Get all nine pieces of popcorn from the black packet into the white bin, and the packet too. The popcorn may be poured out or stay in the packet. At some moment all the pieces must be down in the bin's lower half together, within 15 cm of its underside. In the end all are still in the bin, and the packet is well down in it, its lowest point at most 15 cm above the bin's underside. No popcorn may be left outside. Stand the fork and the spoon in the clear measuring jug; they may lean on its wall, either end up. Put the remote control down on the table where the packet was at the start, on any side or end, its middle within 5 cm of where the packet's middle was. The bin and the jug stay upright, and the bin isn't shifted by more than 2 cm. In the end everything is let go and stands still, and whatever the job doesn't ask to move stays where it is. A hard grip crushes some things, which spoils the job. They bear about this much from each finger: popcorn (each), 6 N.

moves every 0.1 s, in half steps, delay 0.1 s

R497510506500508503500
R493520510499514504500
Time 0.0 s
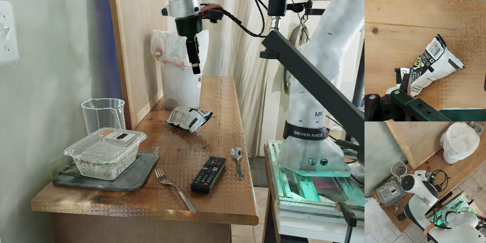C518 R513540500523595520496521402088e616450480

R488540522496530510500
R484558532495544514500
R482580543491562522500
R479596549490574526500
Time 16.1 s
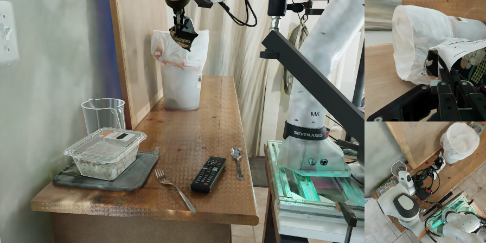C518 R500496524510547588501588453007e612450470

R517360603470500488493
R519376618468498487493
R518390628467498486493
R514412638463498485493
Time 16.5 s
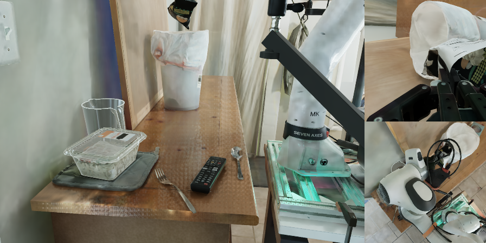C518 R499474541508558581505581442007e612450473

R510428645461496483493
R506446650458496483493
R503458650455494483493
R500484636451492485493
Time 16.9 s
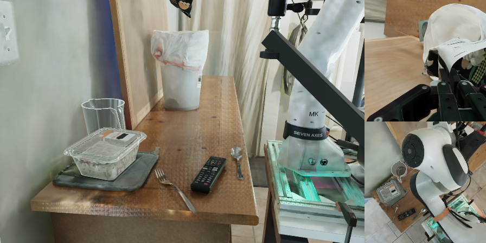C518 R501462562507568573510572431007e607448479

R497504625447490484493
R496538608440488483493
R498562596434486480493
R499578575434486480493
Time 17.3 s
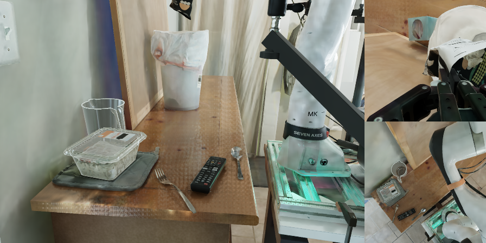C518 R501462588507584554519552417007e592449492

R498586558438484481493
R496578537444486484493
R497568519450488486493
R499548501461490489493
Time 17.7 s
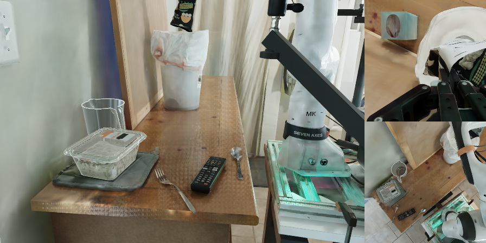C518 R501474600510594534526530408007e579453505

R502532491467492491493
R506514479476494494493
R509504470481496494493
R511498467484498494494
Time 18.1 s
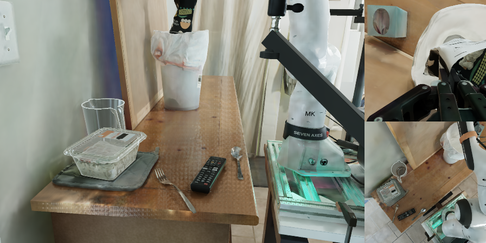C518 R499481606511597522531518407007e571458514

R514498464486498495494
R514500464486498495494
R514504464486498495494
R514504467486500495494
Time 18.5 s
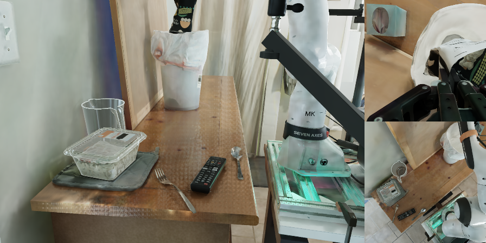C518 R499480605511597521531517407007e570459515

R512506475490500496494
R508506486493500496494
R504504493
R503502497
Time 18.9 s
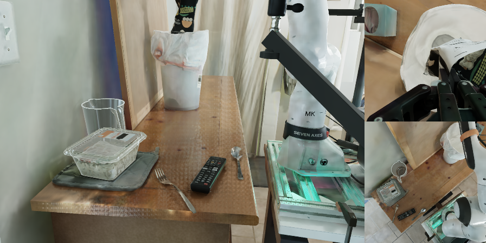C518 R500480602513598516532511406007e570459515

hold
hold
hold
hold
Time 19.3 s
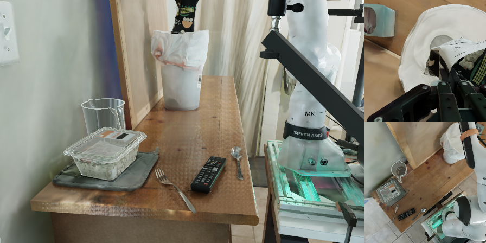C518 R500481601513598516532511406007e569459515

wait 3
R499522499500498500494
R496542499500494500494
R493590499501490501494
R493626496501484501494
R501656490501484501494
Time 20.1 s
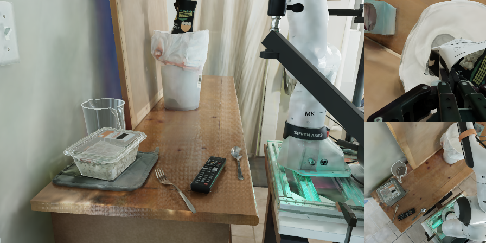C518 R498487603513598516535511407006e570459515

R511672480500486500494
R519676477501492501494
R524676474
R526664475
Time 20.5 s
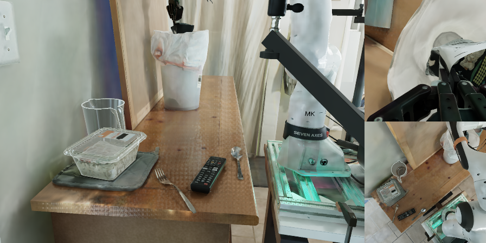C518 R495512604513598516541510409006e574456512

R526654475
R525630476
R522608479
R521590484506502503494
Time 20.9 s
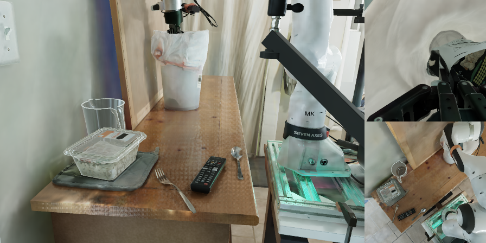C518 R496535603512598515542508410006e575455511

R519580488506502503494
R517564491506504503494
R517552494507504501494
R514532497507504501494
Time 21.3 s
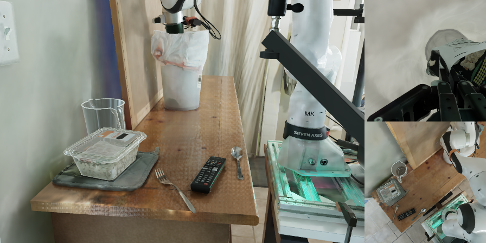C518 R497547601512598515542508410006e575455511

R511520500506504500494
R510510501506504500516
R509506502507502501516
R509506502507502501515
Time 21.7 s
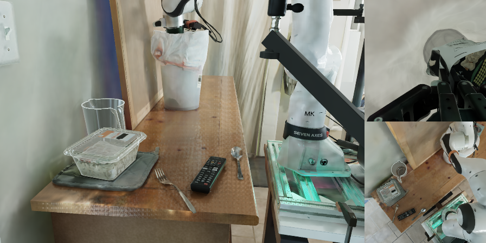C518 R497550601511598514542508410008e575455511

R509506502507502501512
R511506500506502500500
R511504497
R510504493
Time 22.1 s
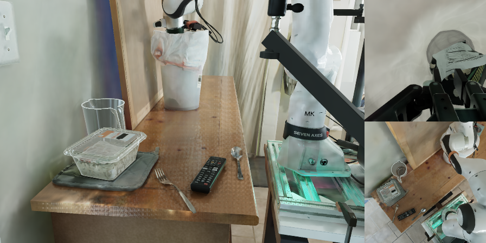C518 R497550602511598517541511410022e575455511

R508504491
R507504493
R505504494
R501506496
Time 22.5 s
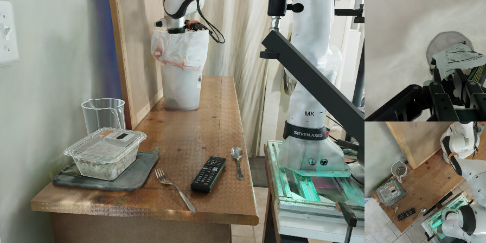C518 R498550601511598518541512410022e576455510

R501506499
R500506500
R500504500
R500504500
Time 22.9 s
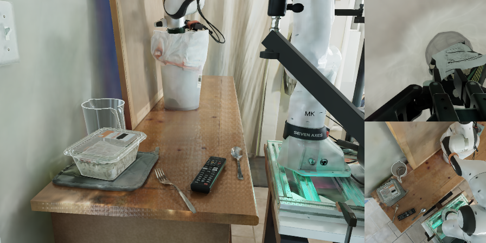C518 R499550601511598518541512410022e577455510

R500504500
R500504500
R500504500
R500504500
R500504500
R500504500
R500480500
R500456500
R500410500
R496364502
R490314505
R489284503
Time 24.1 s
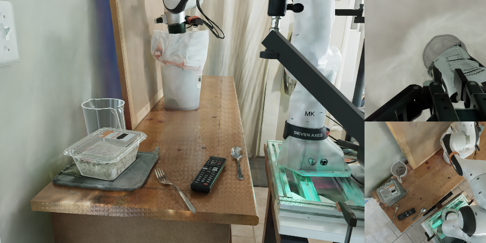C518 R500543601514598516540510409022e577454509

R487274502
R487276502499496504500
R486292492499494504500
R481308485497492506500
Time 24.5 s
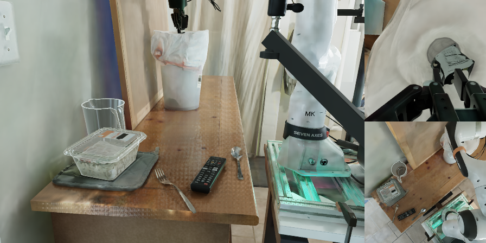C518 R501514600514597518538511408022e579453506

R477342463495488506500
R475370447495486506500
R475408417495484506510
R479432390495480506510
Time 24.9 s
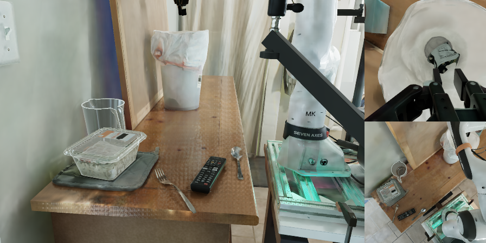C518 R501493595514597518540511409023e579453505

R486462353492478506514
R494482326492476506507
R505500306493476507512
R512510299493478507507
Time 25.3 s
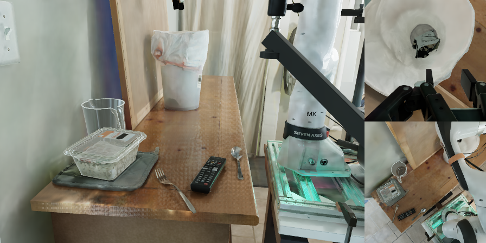C518 R497490577513598516549508413040e583451499

R516518300495480509511
R515524304495480512507
R515530310496480513510
R515536313496478513505
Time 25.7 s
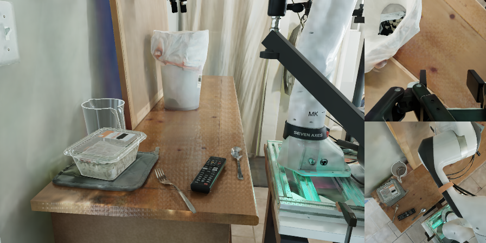C518 R498495548513598513558503418053e596448488

R517540317496478513508
R518544318496478513500
R518548321496478513506
R518552324496478513500
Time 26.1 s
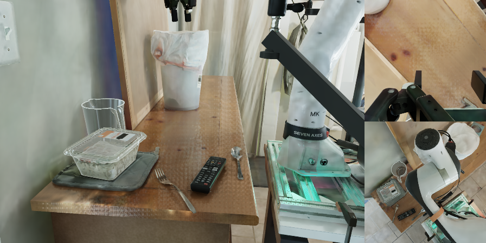C518 R501504520511599511566502425063e608448480

R520558328495478512500
R520560331493478513500
R522564335493478513500
R520566336493478513500
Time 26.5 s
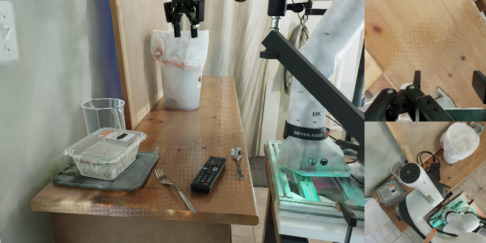C518 R504516495509599509574500433064e617450476

R522570341493478513500
R520572342493478513500
R520574342493478513500
R519574344492478512500
